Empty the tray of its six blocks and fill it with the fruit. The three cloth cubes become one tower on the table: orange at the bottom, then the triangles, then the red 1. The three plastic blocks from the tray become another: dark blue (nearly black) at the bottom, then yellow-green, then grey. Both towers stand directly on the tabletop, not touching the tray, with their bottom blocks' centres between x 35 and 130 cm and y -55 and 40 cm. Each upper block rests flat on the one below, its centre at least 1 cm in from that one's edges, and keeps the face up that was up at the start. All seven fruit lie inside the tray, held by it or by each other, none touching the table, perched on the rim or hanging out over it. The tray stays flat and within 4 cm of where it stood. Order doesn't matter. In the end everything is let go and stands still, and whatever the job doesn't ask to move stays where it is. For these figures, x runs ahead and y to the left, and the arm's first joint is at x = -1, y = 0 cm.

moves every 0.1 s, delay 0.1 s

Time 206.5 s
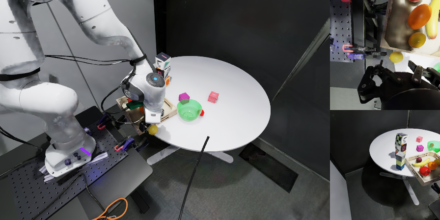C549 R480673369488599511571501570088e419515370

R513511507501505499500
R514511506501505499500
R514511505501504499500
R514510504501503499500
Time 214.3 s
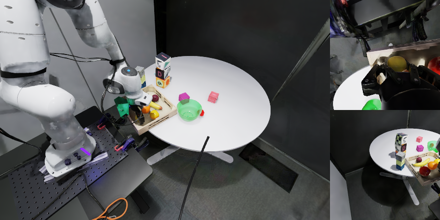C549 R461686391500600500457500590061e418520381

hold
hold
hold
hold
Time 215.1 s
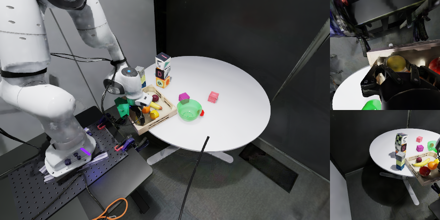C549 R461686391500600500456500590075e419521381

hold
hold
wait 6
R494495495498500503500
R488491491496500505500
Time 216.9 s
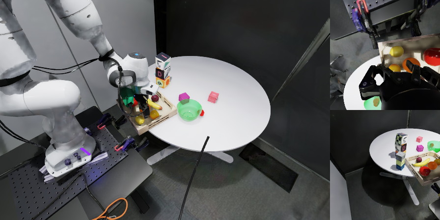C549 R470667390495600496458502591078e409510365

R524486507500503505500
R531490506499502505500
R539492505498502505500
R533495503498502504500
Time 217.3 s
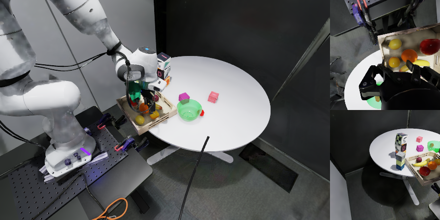C549 R478662394492600498461499592078e411510365

R535499504497502504500
R537501505498502504500
R542502506498502505500
R535502504498502505500
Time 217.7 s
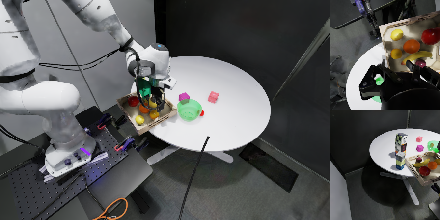C549 R490661396491600498463499593078e414514372

R536503504498502505500
R538503505498502505500
R543503507498502505500
R535503505498502504500
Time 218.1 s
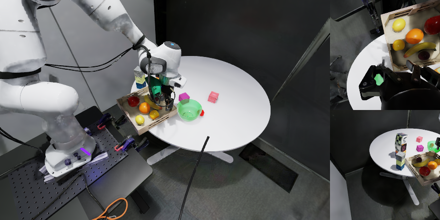C549 R501660398490599497465499594078e419519379

R537504505498502505495e528522515
R538505505499502505495e531524513
R543504506499503505500
R536503503499503505500
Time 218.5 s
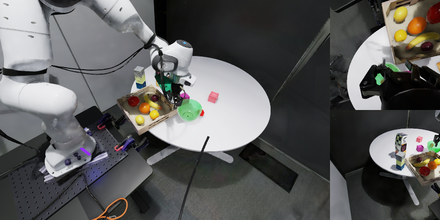C549 R511660400488599496466500594073e424524383

R537503504499503505500
R539504505499503506500
R544505507499503507500
R548505506498503507500
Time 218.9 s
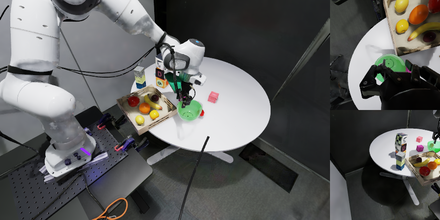C549 R524660402486599496468499595073e433532386

R551506505498504507500
R551507505498504507500
R551508506497505507500
R552508506497506506500
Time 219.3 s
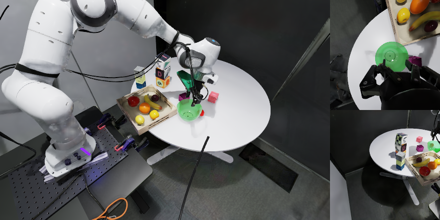C549 R538660404482598496470498595073e443542388

R552508507497506506500
R552511506497506505500
R552515505498506504500
R552518504498506503500
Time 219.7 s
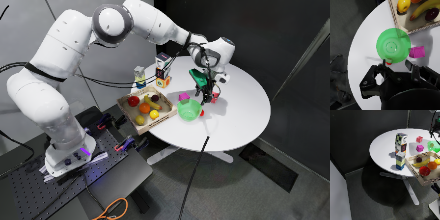C549 R552660407479598496472498596073e455556385

R537527502498506503500
R523533499498506503500
R511535497498505502500
R504531497498505502500
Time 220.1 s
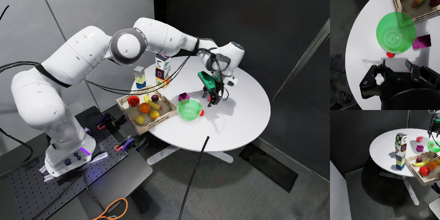C549 R561668408478597496475498597073e463569381

R502521497499505502500
R502515497499505501500
R503511495499505501500
R503511494499505501500
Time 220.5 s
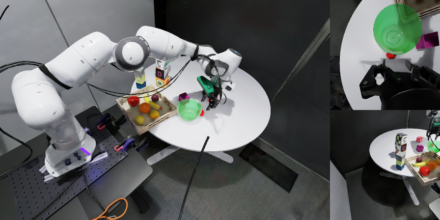C549 R560674409477597495475499597073e464575381

R502511494500504501500
R502512494500504501500
R502512494500504501500
R502512493500504501500
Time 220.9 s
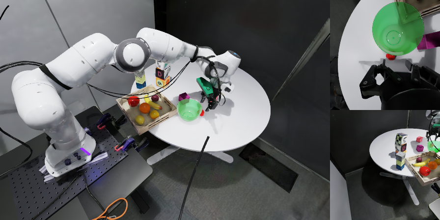C549 R559677409476597495475499597073e464576381

R503509494500504501500
R504506494500504501500
R505504494500504500500
R505503494500504500500
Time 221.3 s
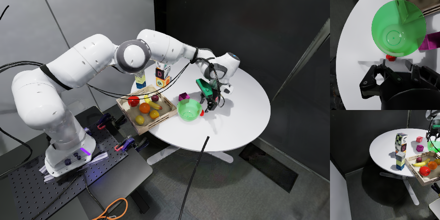C549 R559678408475597495475499597073e465577381

R505503494500504500500
R505503494500504500500
R504502495500504500500
R503502496
R502501498
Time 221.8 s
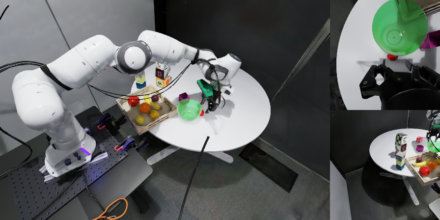C549 R560679407475597496478498597073e465577380

hold
hold
hold
hold
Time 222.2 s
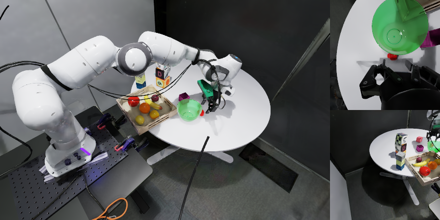C549 R560679407475597497479498598073e466578379

R498500498
R498500498
R498500498
R498499498
R498499498
R500499496499505500500
R502500495499510500500
R501500492499514501500
R501501490500516502500
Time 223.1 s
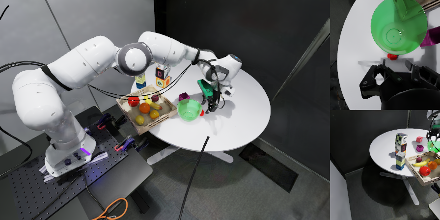C549 R560679407476597496484500599073e466578379

R498505492501512503500
R496508495502508503500
R492512500502505503500
R489515504503503503500
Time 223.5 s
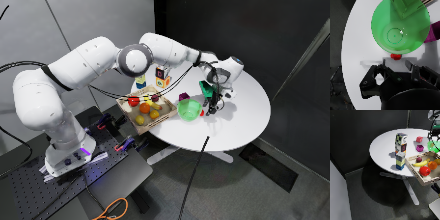C549 R561681403474597496494502600073e467579378

R488517505503503503500
R489517505503502502500
R490516505503502501500
R491514505503502501500
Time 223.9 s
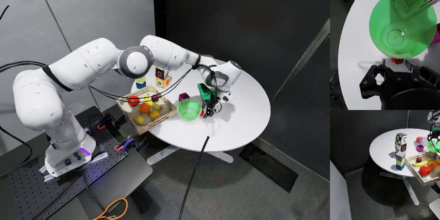C549 R558686403472596496494502600073e467580378

R493509505503502501500
R494505504503502501500
R497503504503502500500
R498501505503502500500
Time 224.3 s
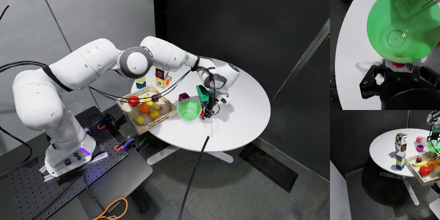C549 R556688403471595496495503600073e466581379

R498501505503502500460
R498501505503502500460
R499501505503502500460
R499500504503501499460
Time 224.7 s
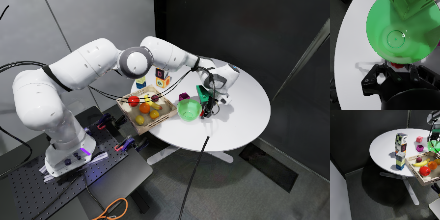C549 R555688403470595497496501600052e466581379

R500499502502500499460
R499499501501500500460
R499499500501499500460
R499499500501499500460
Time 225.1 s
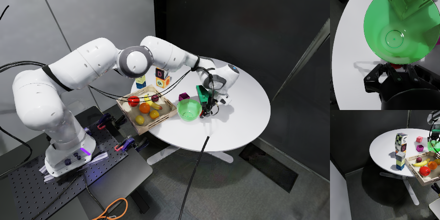C549 R556688404471596499497500600044e466580379

hold
hold
hold
hold
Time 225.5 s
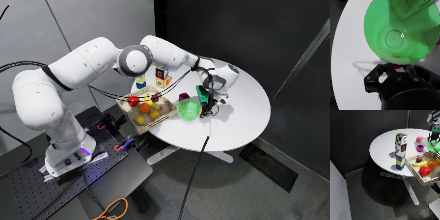C549 R555688404471596499496499600044e466580379

R503494500
R507489500
R516479501500500498490
R524470502501500496490
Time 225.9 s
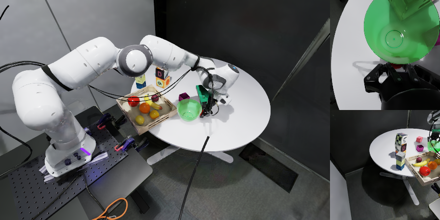C549 R557687404472596499496499600044e466579379

R533458504503498492490
R540450504504495490490
R532439502503493492490
R523431500502491495490
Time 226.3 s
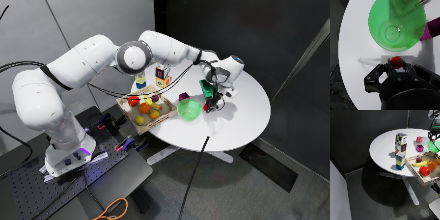C549 R566674406481598502492497600044e466574378

R494436498499490502490
R469444496496489508490
R468464494495491508490
R475482494495494506490
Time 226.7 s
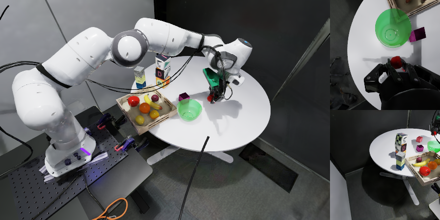C549 R564657408479598502483494598044e464567378

R485494491495497503490
R492500488495498502490
R495500487495499502490e501496496
R498497489496499501490
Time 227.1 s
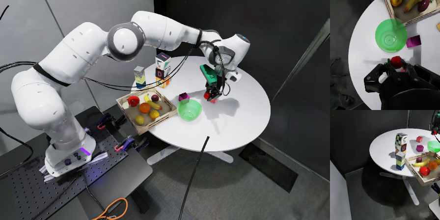C549 R560656407477597499481496598044e462563380

R499496494
R500495499
R500497500
hold
